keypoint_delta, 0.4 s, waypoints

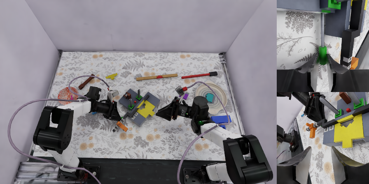R 102 772 287, -92 17 34, 36 71 61, 38. L -110 884 290, 80 60 3, 55 -71 -43, 15. Camera 909, 0 89 46, 100 0 0

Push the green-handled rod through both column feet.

R500500500502503503498497497 L510499511491512509507491497
